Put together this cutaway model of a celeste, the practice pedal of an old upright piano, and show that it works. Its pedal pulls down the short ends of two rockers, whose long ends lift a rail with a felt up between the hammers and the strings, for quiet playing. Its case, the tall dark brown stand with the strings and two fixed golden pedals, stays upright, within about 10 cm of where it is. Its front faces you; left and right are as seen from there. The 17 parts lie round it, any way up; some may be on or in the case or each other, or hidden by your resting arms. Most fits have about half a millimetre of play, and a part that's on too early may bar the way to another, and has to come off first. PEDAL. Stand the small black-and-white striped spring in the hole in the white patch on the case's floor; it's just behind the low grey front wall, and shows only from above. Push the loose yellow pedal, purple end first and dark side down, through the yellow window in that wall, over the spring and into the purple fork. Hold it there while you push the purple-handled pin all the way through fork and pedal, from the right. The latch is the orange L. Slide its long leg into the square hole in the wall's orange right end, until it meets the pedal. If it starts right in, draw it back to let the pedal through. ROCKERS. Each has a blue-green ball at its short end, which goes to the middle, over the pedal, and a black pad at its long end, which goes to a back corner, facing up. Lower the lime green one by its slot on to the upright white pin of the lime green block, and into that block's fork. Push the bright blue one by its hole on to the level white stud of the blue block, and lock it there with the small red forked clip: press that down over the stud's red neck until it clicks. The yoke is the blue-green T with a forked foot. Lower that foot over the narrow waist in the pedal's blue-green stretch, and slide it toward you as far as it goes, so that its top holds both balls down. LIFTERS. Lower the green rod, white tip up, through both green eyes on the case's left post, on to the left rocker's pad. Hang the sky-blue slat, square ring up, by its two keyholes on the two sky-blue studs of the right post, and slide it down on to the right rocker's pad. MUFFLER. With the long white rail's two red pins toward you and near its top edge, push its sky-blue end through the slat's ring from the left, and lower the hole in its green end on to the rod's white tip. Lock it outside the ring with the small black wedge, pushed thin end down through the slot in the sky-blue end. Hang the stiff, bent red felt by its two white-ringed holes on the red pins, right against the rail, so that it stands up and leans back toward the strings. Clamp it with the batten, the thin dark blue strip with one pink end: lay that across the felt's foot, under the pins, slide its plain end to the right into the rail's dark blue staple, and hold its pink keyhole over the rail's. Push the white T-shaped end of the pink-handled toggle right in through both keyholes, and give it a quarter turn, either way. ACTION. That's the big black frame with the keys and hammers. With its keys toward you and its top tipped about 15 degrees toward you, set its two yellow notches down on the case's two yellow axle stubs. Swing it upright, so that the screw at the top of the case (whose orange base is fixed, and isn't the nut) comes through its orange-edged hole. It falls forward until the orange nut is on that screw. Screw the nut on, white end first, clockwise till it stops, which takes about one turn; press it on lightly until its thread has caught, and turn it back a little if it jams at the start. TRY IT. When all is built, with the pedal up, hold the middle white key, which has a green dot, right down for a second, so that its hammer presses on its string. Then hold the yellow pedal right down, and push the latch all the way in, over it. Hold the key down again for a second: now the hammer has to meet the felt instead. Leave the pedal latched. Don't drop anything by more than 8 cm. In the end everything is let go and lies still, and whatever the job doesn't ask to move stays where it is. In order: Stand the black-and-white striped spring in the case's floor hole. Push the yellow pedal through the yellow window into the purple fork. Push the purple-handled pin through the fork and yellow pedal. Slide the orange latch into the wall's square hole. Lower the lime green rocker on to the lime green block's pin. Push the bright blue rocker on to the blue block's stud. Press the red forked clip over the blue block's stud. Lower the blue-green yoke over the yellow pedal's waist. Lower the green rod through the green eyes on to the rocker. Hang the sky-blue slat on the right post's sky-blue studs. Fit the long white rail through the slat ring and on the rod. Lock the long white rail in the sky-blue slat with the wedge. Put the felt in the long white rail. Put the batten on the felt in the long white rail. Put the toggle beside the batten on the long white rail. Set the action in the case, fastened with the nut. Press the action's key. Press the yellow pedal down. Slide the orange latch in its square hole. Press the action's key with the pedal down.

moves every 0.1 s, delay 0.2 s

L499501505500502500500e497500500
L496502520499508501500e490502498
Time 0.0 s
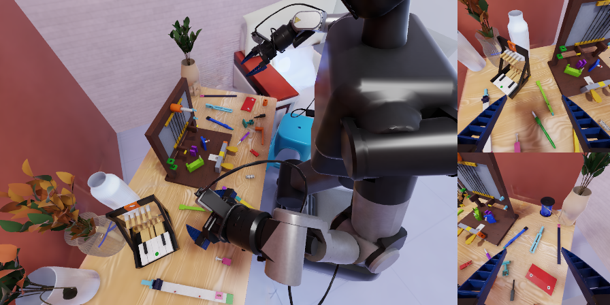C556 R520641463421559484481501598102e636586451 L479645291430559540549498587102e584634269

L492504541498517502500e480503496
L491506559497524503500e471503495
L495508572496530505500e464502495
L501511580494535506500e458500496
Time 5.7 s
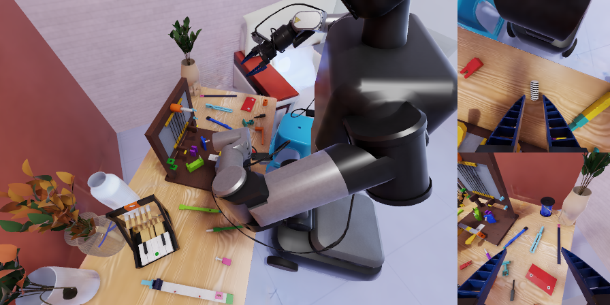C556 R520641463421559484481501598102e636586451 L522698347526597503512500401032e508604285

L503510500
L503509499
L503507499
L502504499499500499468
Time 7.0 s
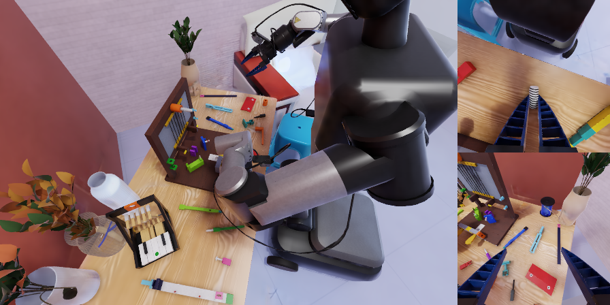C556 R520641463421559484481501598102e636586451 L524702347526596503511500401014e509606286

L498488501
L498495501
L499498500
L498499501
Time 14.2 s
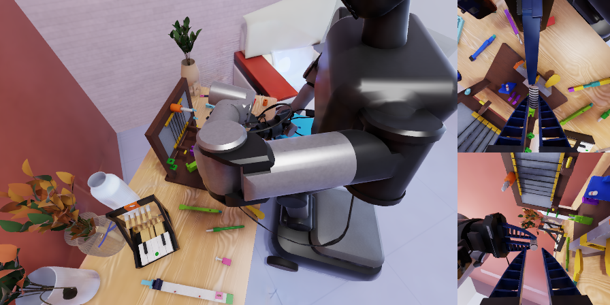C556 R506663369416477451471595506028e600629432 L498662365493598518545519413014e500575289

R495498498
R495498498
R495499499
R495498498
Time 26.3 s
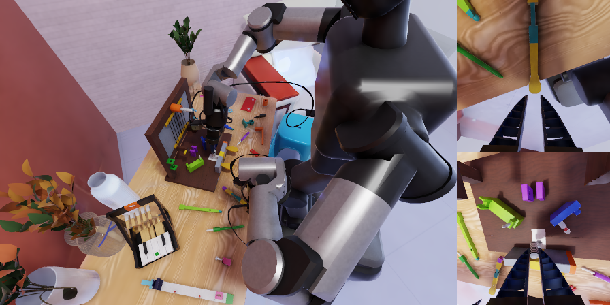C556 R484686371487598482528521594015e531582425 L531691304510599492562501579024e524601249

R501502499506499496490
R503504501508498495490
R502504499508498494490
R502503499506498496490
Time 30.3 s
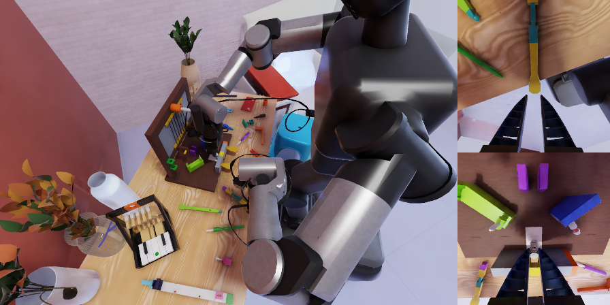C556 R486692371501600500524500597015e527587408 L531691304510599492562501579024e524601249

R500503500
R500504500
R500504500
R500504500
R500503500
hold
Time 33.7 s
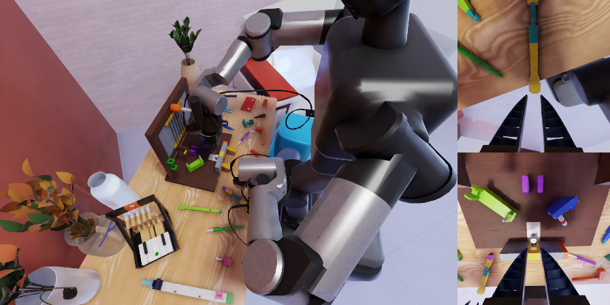C556 R486683371501600500524500597024e526580411 L531691304510599492562501579024e524601249

L503515499
L503513499
L502511499e499501502
L502510499e498500501
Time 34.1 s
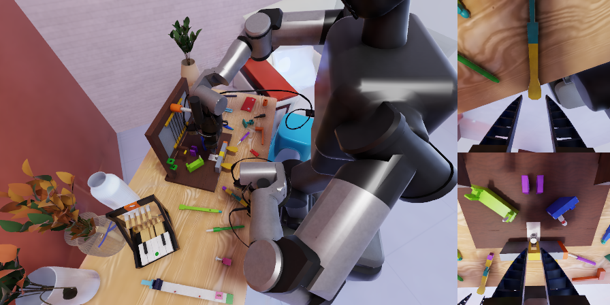C556 R486683371501600500524500597024e526580411 L532696303509599492562501578043e525603250

L500509499
L500508500
L500508499
L501506499
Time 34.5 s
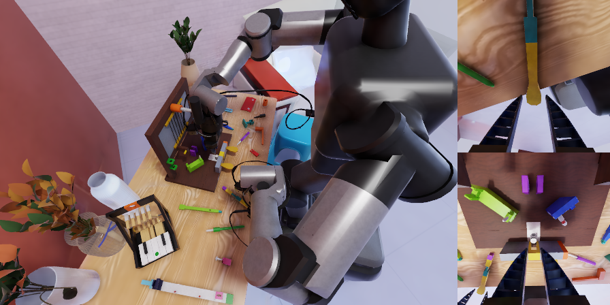C556 R486683371501600500524500597024e526580411 L532700303509599492562501578043e525604251

L501503499501500500460
L501501500501500500460
L500500499500500500471
L500500499499500500472
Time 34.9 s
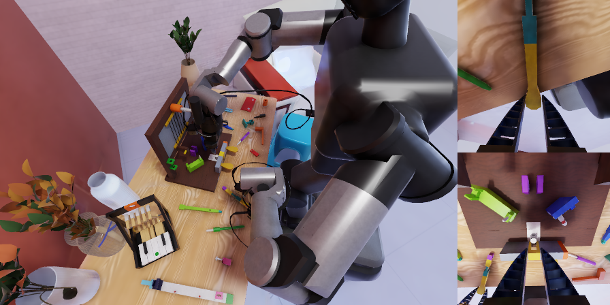C556 R486683371501600500524500597024e526580411 L532702303509599492562500578028e526605251

L500500499499500500472
L500500500500500500472
L500494500
L500488500
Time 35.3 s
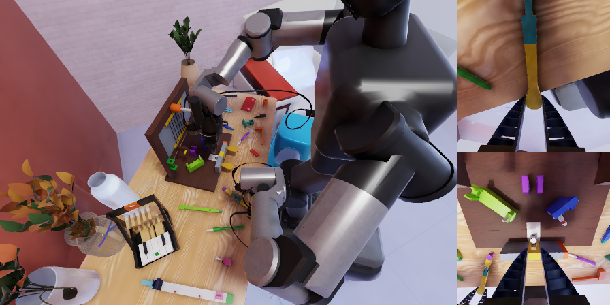C556 R486683371501600500524500597024e526580411 L533702303509599492562501578028e526605251

L498484500
L497484501
L497489501
L498495501
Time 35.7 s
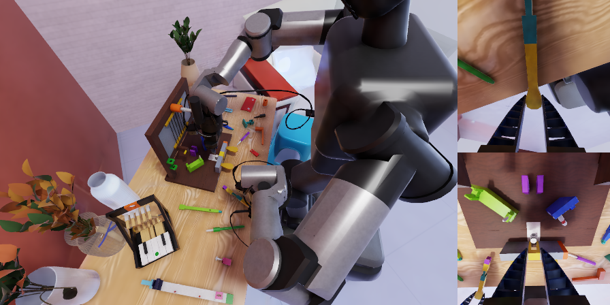C556 R486683371501600500524500597024e526580411 L533698303510599492562500578028e525603250

L498498500
L498499500
L498499500
hold
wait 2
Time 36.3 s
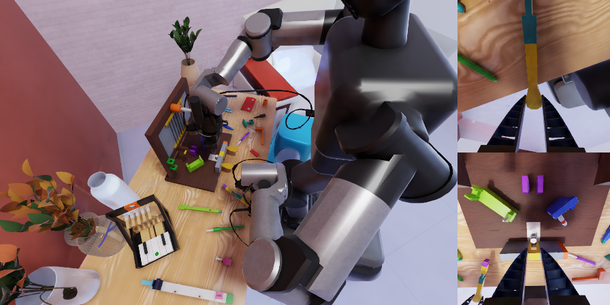C556 R486683371501600500524500597024e526580411 L533696303509599492562500578028e525602250

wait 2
R499500502500500501500e501499504
R497499507499498503500e502498512
R496497513498496506500e504496522
R496496518498495507500e507495531
R497493519497493508500e510495536
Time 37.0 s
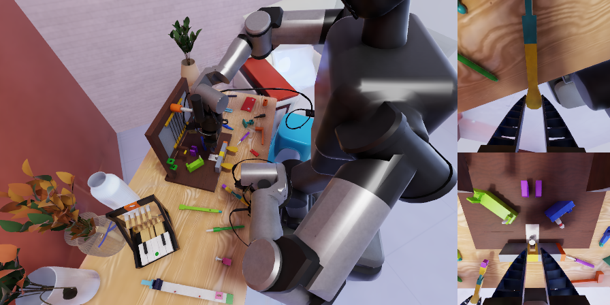C556 R485682373497600500522501597024e527579415 L533696303509599492562501578028e524602250

R498489517496492510500e514493540
R500485516495492511500e518492542
R503482512495492511500e520491540
R505481509495492511500e521491536
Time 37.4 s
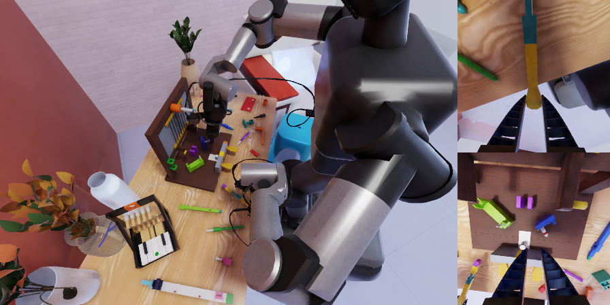C556 R482678381482598495511507599024e531577429 L533696303509599492562501578028e524602250

R507482505495492509500e519492530
R507486503496494507500e516494522
R505492501497497504500e510497513
R504498499e504500505
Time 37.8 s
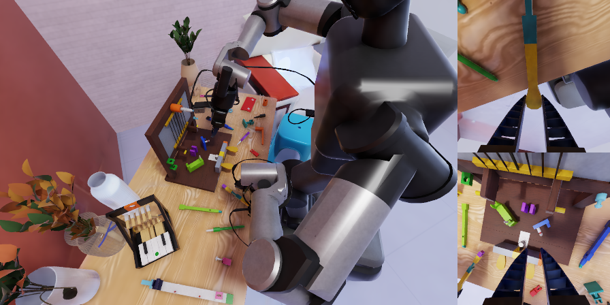C556 R483671384470594487500513599024e538573441 L533696303509599492562501578028e524602250

hold
hold
hold
hold
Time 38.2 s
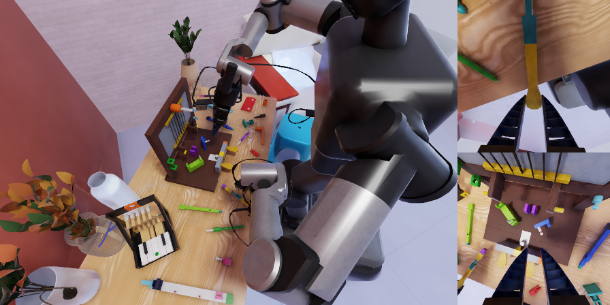C556 R484668384467593484497516599024e541573445 L533696303509599492562501578028e524602250

hold
R500502501500499501500e501501501
R497505504499498503500e505504505
R495511510497496504500e510509510
R495517516496495506500e516513515
R495521523497494509500e522516519
R501524527498491511500e527517521
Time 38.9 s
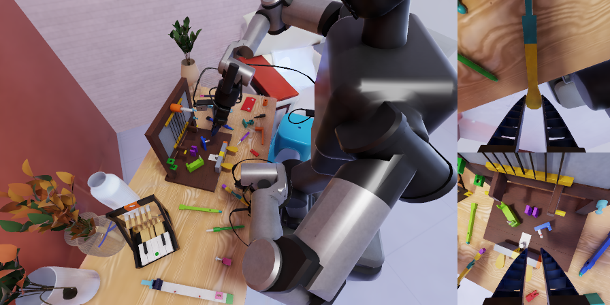C556 R482671386462590479490519598024e544575448 L533696303509599492562501578028e524602250

R507526531498489511500e532517522
R516528535499488511500e535515522
R525528537501487511500e538513521
R538528536502485511500e540510519
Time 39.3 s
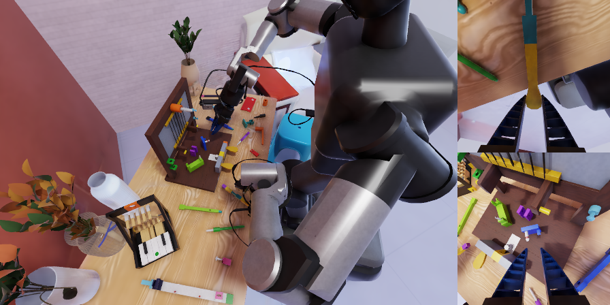C556 R482679395451581468470519594024e555581456 L533696303509599492562501578028e524602250

R547525533503484510500e541506517
R556524529503483507500e539503514
R560520524503482506500e537500512
R560516521503484505500e533497509
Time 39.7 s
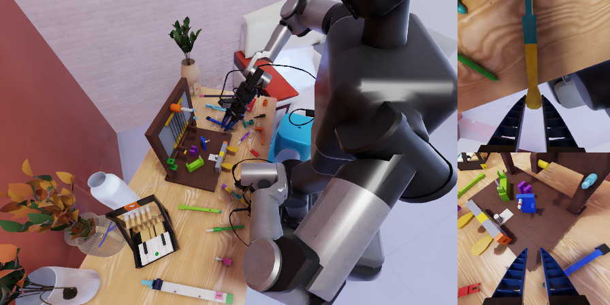C556 R494687406446574459448510585024e569585462 L533696303509599492562501578028e524602250

R560513515502485504500e530496507
R551508511501488502500e523496505
R540505509500491501500e516495503
R524503506500495501500e510497502
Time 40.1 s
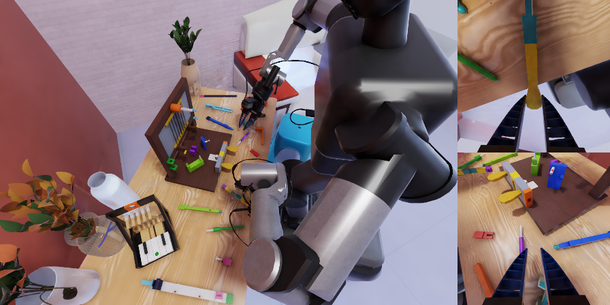C556 R520693413453570447426501567024e583584466 L533696303509599492562501578028e524602250

R511503504e504499501
R503501502
hold
hold
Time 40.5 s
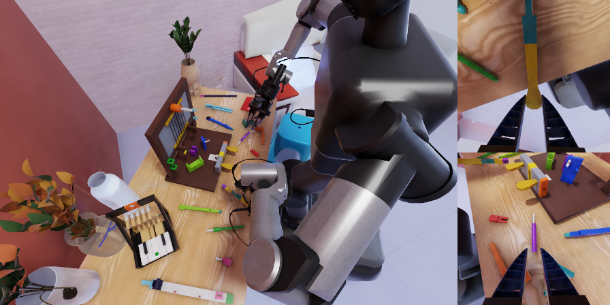C556 R528694415456570444421500562024e587583467 L532696303509599492562501578028e524602250

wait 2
R497505498500500500504
R495510495
R494512493
R494512494
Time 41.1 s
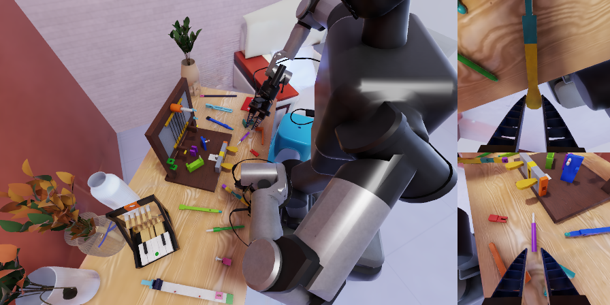C556 R528695414456570444421500562025e586584467 L532696303509599492562501578028e524602250

R494511495501499500500
R496509497
R496507497
R496507496
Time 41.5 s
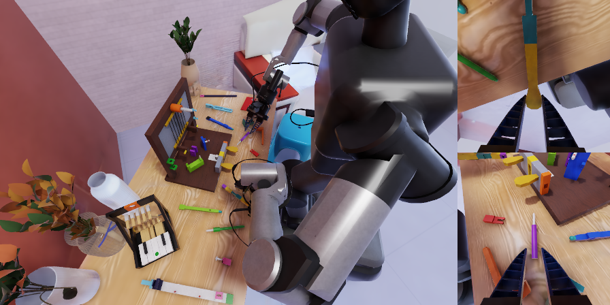C556 R526699412456570444421500561027e584588465 L532696303509599492562501578028e524602250

R496507495
R496507496
R497505498
R498502500500500500473
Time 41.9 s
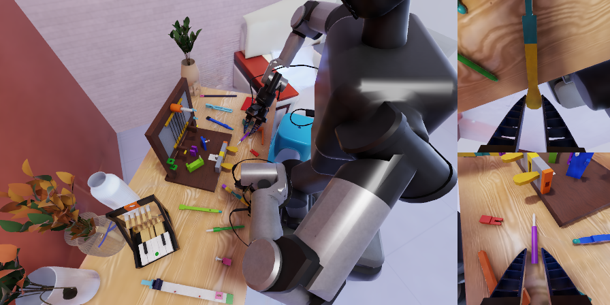C556 R525702410456570444421500561027e582591464 L532696303509599492562501578028e524602250

R499501501500500500473
R500500500500500500485
R500500499500500500489
R500501500500500500489
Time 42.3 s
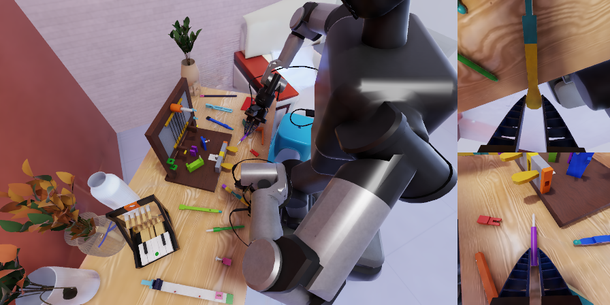C556 R524703410456570444421500561011e582592464 L532696303509599492562501578028e524602250

R500501500500500500489
R500494500
R500488500
R499485500
R500485500
R500490500
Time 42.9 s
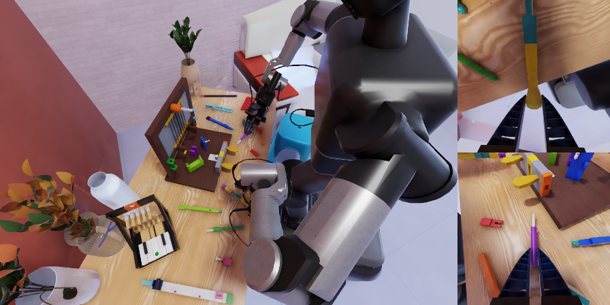C556 R524700410456570444421500561011e582589465 L532696303509599492562501578028e524602250

R500496500
hold
hold
hold
